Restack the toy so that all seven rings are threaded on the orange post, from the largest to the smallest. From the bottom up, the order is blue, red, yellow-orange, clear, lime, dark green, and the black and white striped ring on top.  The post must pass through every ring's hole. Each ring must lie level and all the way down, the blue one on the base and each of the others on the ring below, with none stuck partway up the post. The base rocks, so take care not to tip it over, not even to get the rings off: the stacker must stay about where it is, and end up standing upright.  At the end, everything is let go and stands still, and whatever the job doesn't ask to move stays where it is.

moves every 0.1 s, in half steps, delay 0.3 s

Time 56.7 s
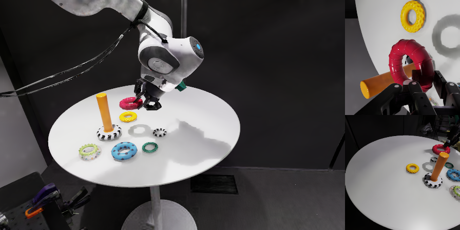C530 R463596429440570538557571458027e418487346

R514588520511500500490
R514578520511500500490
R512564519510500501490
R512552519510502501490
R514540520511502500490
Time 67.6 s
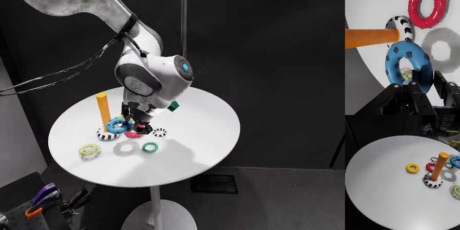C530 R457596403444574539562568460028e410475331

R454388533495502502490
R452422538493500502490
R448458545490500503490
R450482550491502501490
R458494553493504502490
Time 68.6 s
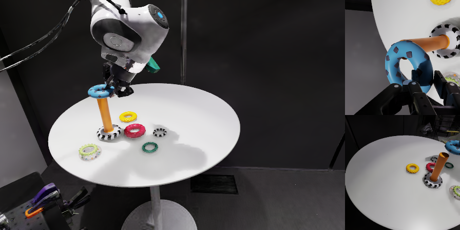C530 R440576419443573537562568461028e400470323

R489488526497506501490
R493486521497506503490
R496484518497506503490
R498484516497506503490
R498484518497506503490
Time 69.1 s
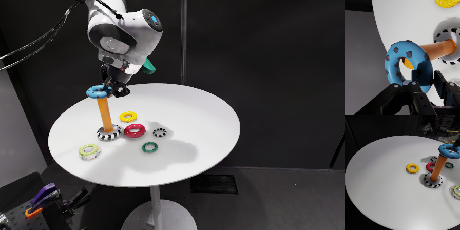C530 R436578424443574537563568461028e400471325

R500484519497506501490
R503482516497506501490
R505480510497506501490
R508478507497506503490
R509478505497506503490
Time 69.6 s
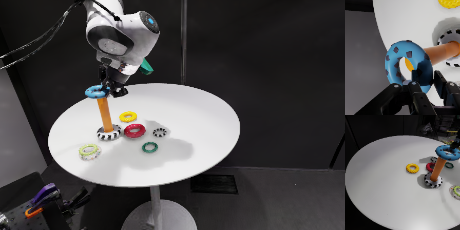C530 R434579427443574537563568461028e400471326

R509478505497506503490
R509478505497506503490
R509478505
R506482502
R503488497
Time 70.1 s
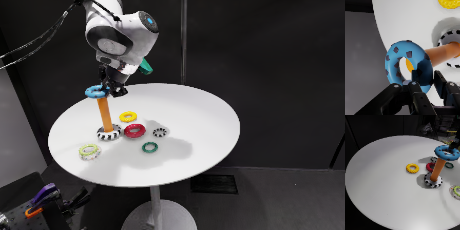C530 R434579427444574537562568459028e400471326

R498492493
R499496491
R501498492
R500498494
R499500496
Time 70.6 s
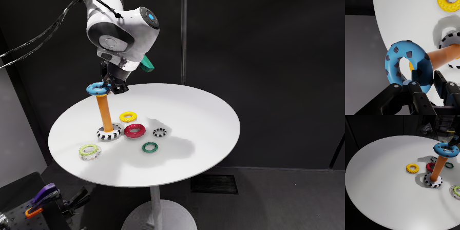C530 R435576428444573538560568458028e400471326

R499500496
hold
hold
hold
hold
hold
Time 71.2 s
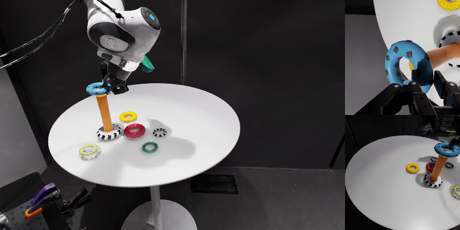C530 R435576428443573538560568458028e400471326

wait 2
R500510500
R501520503
R502542501
R504562501
R507586505
R511604510
R512610515
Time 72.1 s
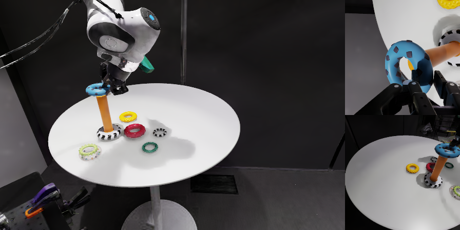C530 R435578427443574536560568458028e400471328

R514616515505502498490
R513616517507502498490
R513612517507502498490
R514606515505502498490
R514596515
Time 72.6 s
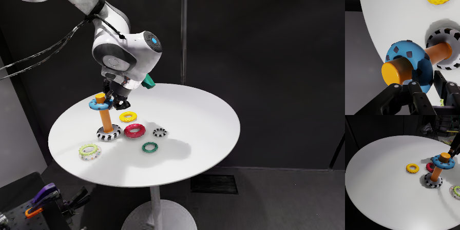C530 R435595426443574536560567458028e404475335

R515582518
R514568520505502498490
R516558521505502498490
R514548520505502498490
R515544518505502498490
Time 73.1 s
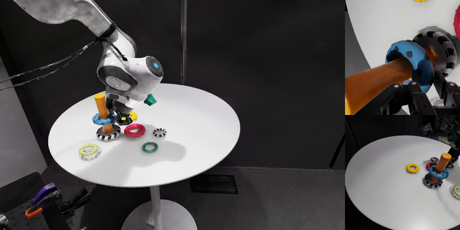C530 R435610425442574535560568457028e408480343

R513540517505502498490
R511538517506502496490
R511538517506502496490
R509536516506502496490
R508534513505502498490
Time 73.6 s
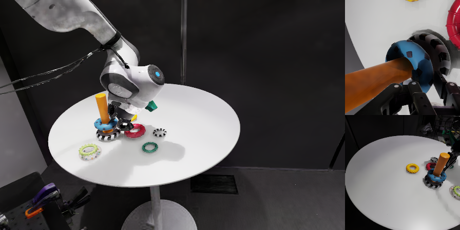C530 R436615426442573535560568458028e410483346

R508530513505502498490
R510524514505502498490
R510522514505502498514
R512520515505502498506
R509518516505502498506
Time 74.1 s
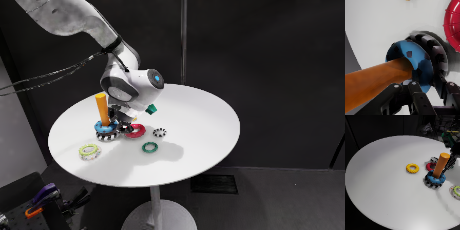C530 R436618425442573535560568458028e411484348

R509518516505502498500
R509518512
R506516508
R505510504
R503502503
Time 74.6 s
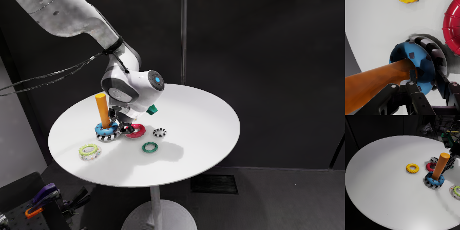C530 R436619427443573537560568459034e411484348

hold
hold
hold
hold
hold
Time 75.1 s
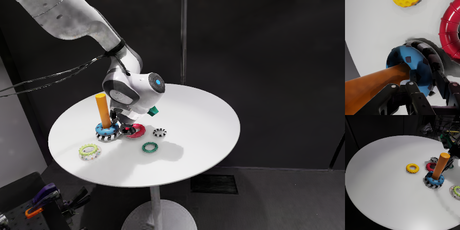C530 R437620428443573538560568459034e412485349

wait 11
R522468480
R544436465
R572442460
R584454460
R565472472
R564496493
R562512510497496503500
R567522522495496502500
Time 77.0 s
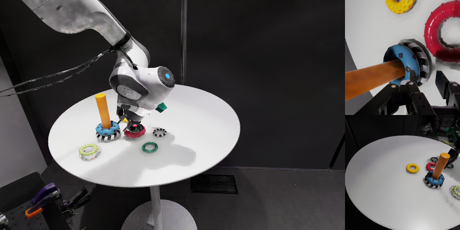C530 R449613422445574540561568459034e414484346

R553524519494496504500
R548524515494496506500
R542522513494496506500
R541518510494496504500
R537514509494496504500
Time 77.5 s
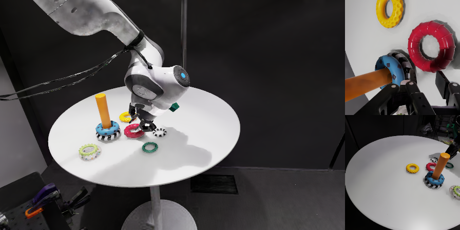C530 R460615424446574541561568459034e419488348

R531512507494496504500
R525510507494496506500
R521510506494496506500
R520510503494496504500
R520510503494496504500
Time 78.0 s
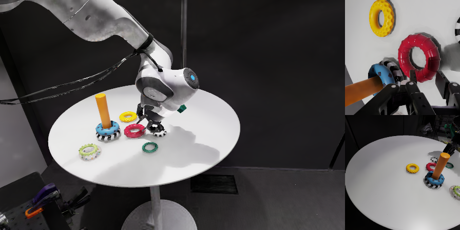C530 R466616427446574541561568459034e423492351

R516510502494496504500
R513508500494496504500
R507506498494496506500
R503504497494496506500
R501504496494496504500
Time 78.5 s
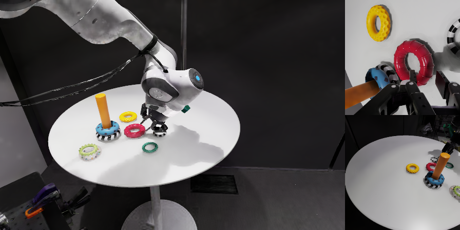C530 R469617428446574541562568459034e424494352

R501504496494496504500
R499504496494498504500
R501504498496498505500
R501504498
hold
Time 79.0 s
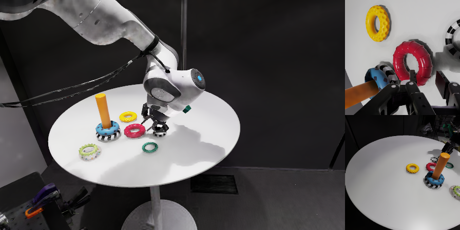C530 R470617428445573539561568459034e425495352

hold
hold
hold
hold
hold
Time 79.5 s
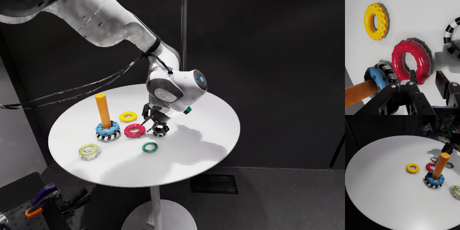C530 R470618427443573538560568459034e426497353

R482522504
R463546508
R459550509
R467542509
R481526510
R486518514504504495500
R487518519506504494500
R485520518506504494500
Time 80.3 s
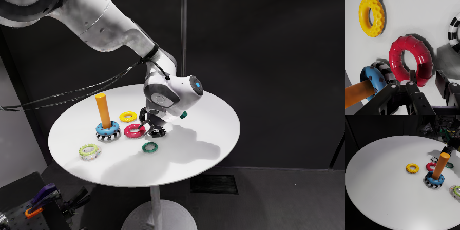C530 R465624427441573535559569458034e426499355

R483522517506504496500
R485522514506502496500
R485520512506502496500
R490516511506502494500
R492512510506502494500
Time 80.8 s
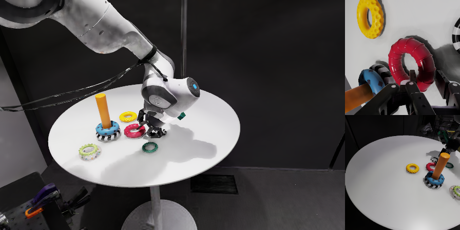C530 R463626429441573535559568458034e426499356

R495510509506502494500
R495510509506502494500
R495510507506502494500
R495510507506502494500
R492510504504502495500
R492510499
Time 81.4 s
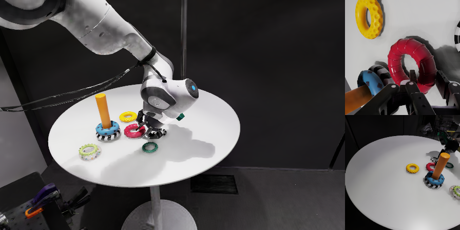C530 R463627430442573536559568458034e426500356

R492510497
R492510497
R493510495501500498467
R493510495500500500467
R493508495500500500470
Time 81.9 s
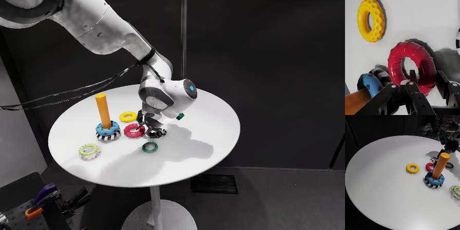C530 R463627431444573538560568459034e425499356

R495506496497498501473
R495506496497498501473
R495506496497498501473
R495506496
R495506496
R495506496
R495506496
R495458496
R497410497
R498362495
R500322494
R500348489
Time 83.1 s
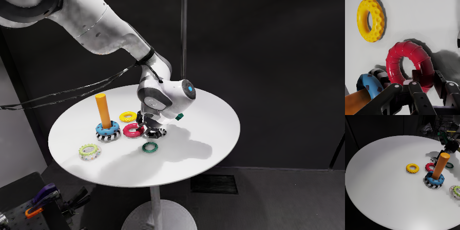C530 R462626431444573538561568459027e424497355

R497344484
R494346481496502505490
R494334481494502504490
R495320483494502504490
R495360483495502502490
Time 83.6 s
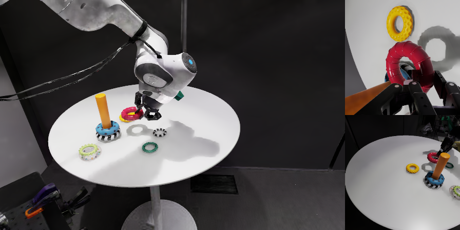C530 R463603433444573539562568461027e418488348

R478366479495502502490
R459374477492502504490
R432410471492500504490
R414442467492500504490
R407472464494502504490
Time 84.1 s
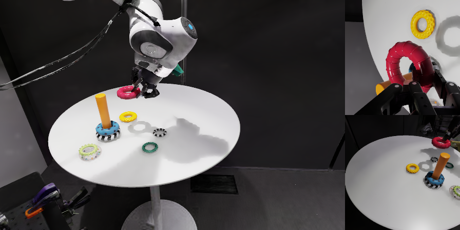C530 R461579433445573540562568461027e412479339

R429488466493504502490
R441492470496504501490
R451490476496504501490
R456486480496506499490
R464482483498506499490
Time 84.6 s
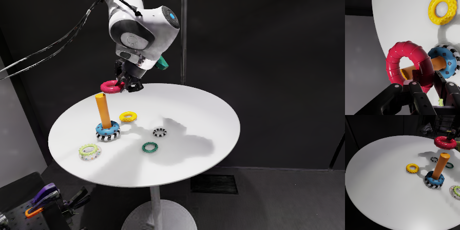C530 R445576430443573538561569461027e405474332

R471478487
R476476489
R482474491499506502490
R485474495499506502490
R486474497499506502490
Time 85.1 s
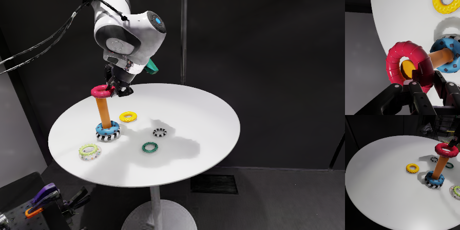C530 R438579427443574537562568461027e402472329

R486474497499506502490
R489472500499506502490
R496470501499506502490
R499468502499508502490
R503468503499508502490
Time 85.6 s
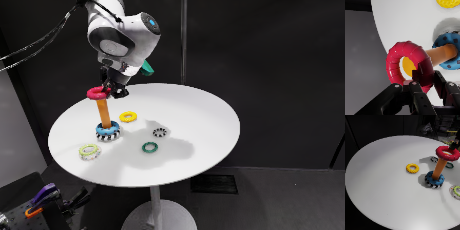C530 R434580426443574536562567461027e400471327

R503468503499508502490
R503468503499506502490
R503472503
R504480501
R503490499
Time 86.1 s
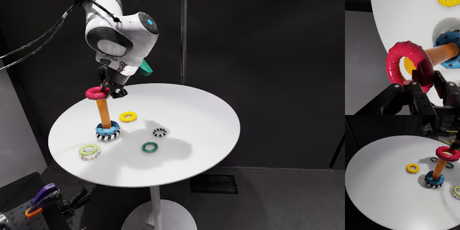C530 R434579426444574537562567459027e400471326

hold
R501504496
R501504496
R501504496
R501506496
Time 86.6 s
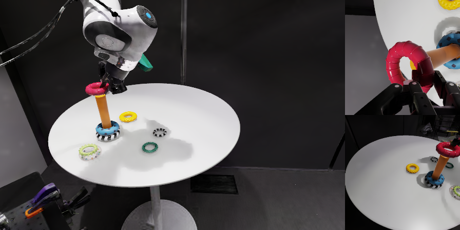C530 R434576427444574538561568458027e399470324

R503506497
R503506497
R503506499
R503504499
hold
hold
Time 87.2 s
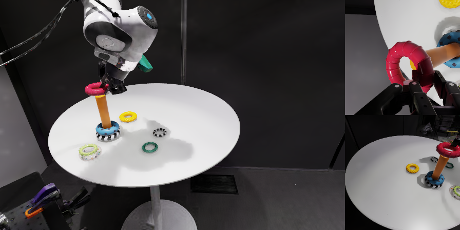C530 R434576426444573538560568458027e399470324

hold
R503498503
R503498503
R501498503
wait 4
R503510503
R504520506
R504538506
R504554506
R506574508
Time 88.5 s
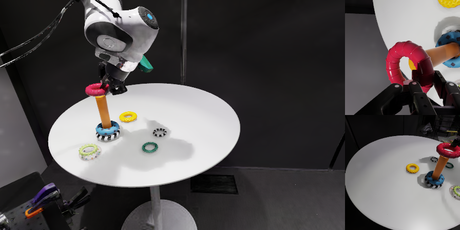C530 R434577426444574537561568458027e400471326

R509590512
R508578513504504499490
R509582512504504499490
R509582512504506499490
R508570513507506498490
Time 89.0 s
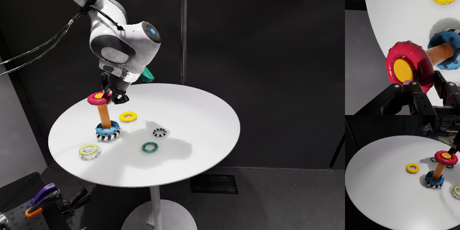C530 R435589426442574535561567458027e402473332

R508568513505506498490
R509560512505504498490
R509554512505504498490
R510546512505504498490
R510538512505506498490
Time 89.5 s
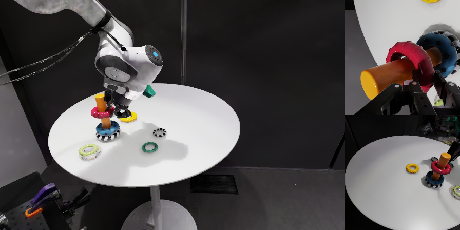C530 R435603426442573535561568458027e406477339

R509526512503506497490
R507520511503506497490
R507518511503506497490
R506520508506504496490
R506522508506504496490
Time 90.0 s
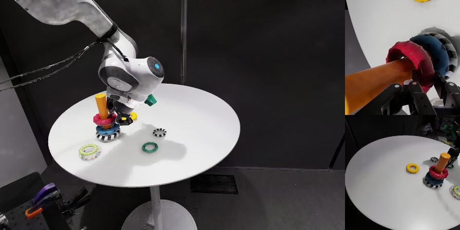C530 R435609426442573535560568458027e409480343

R504520506505506498490
R505520504503506497490
R505514504503506497490
R504508506503506497490
R504504506503506497514
